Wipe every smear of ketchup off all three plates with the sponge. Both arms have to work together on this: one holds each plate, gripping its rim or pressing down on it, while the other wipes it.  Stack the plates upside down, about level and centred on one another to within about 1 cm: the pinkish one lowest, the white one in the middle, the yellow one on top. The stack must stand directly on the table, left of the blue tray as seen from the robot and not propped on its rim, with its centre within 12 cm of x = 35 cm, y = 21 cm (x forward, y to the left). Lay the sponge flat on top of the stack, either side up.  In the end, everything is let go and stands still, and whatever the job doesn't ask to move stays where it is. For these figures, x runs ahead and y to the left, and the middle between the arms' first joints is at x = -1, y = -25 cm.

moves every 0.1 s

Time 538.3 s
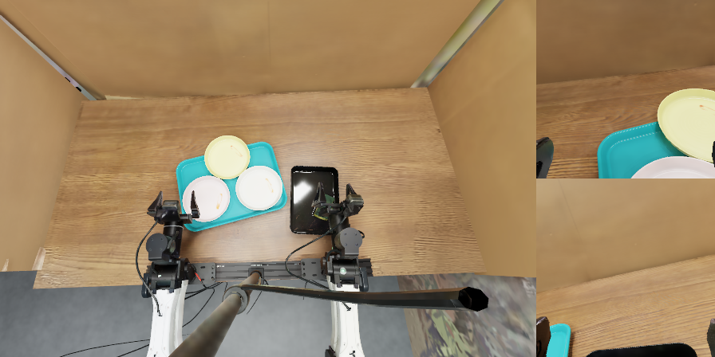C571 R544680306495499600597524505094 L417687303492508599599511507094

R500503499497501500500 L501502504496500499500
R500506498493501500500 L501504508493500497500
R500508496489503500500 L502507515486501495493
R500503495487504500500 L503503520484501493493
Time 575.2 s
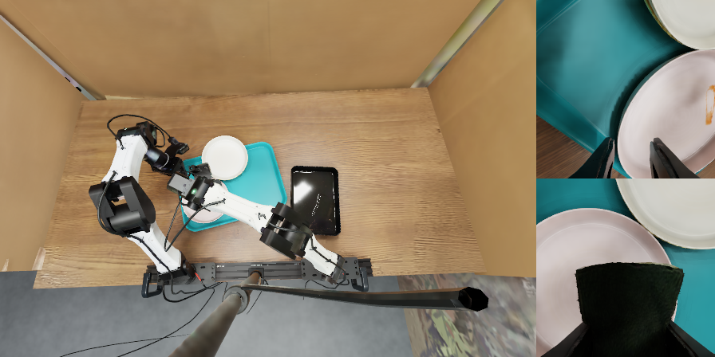C571 R441706307487593535595501531040 L412714327532594489588466468020

R497521503499501497490 L488498496501513505500
R499522502499501496490 L488498496501511504500
R498522502499501496490 L489498495500510504500
R498522502499501497490 L490498496500509504500
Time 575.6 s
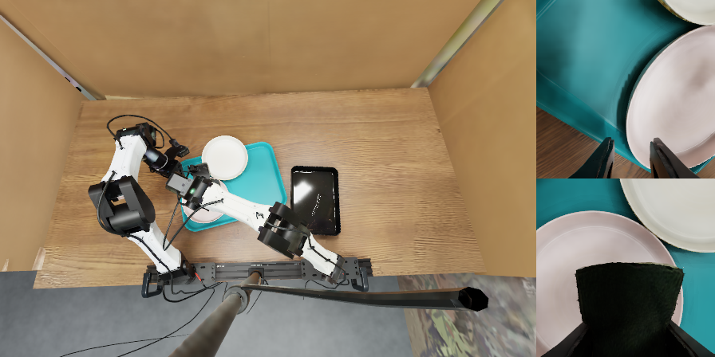C571 R439707307487593535595501531040 L409714325529595485584468457020

R499521501499501497490 L491498496500508504500
R500520501499501497490 L492497498500506503500
R500520501499501496490 L493497499500504503500
R500520501499501496490 L494497500500502503500
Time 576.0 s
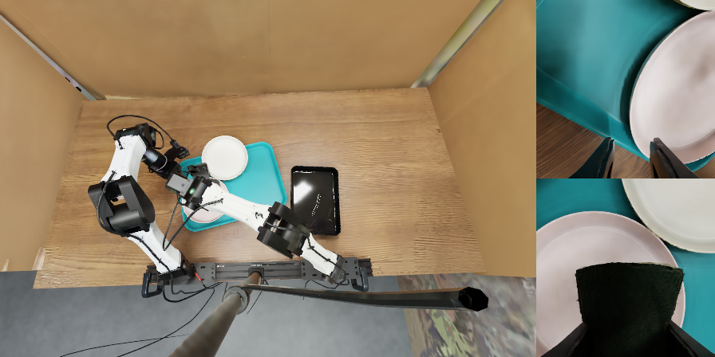C571 R439708307487593535595501531040 L409714324527595484582468453020

R501520501499501497490 L495497501500501503500
R502517501499501497490 L495497501
R503510500 L496497501
R504507500 L496497501
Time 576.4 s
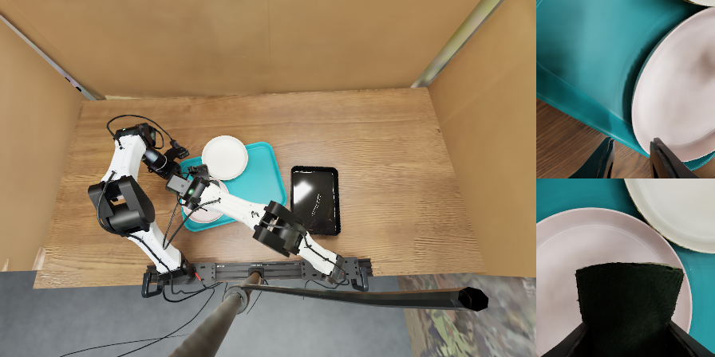C571 R438711308489593534595500531040 L408714324526595483583469453020

R503505499 L497497501
R503504499 L498498501
R503504499
R503503499
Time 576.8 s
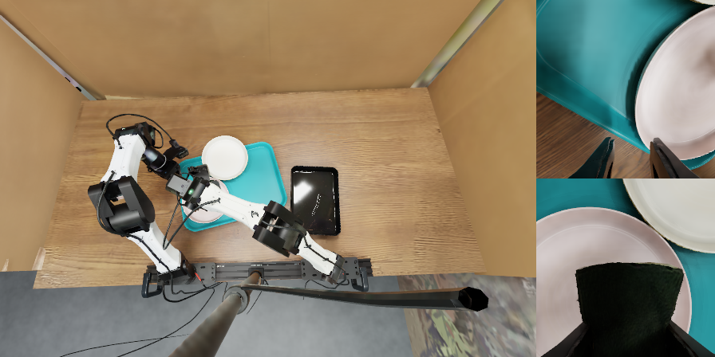C571 R438712308490593534595499530040 L407714324525596484583471452020

R502503499
R502502500
R501502500
hold
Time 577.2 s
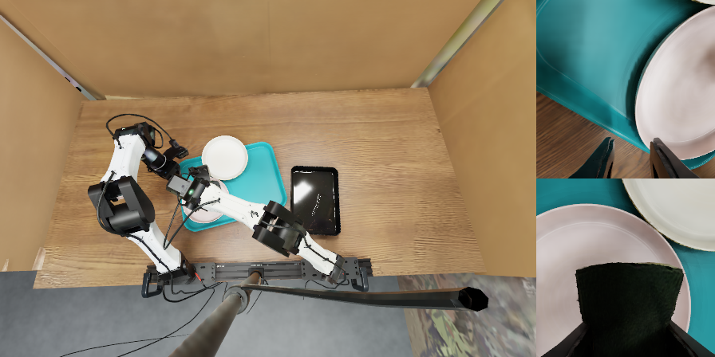C571 R439712307490593534595499530040 L407714324525596484583471452020

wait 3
L502505498
L504510497500501500500
L507520492499502499500
L510528487499503499500
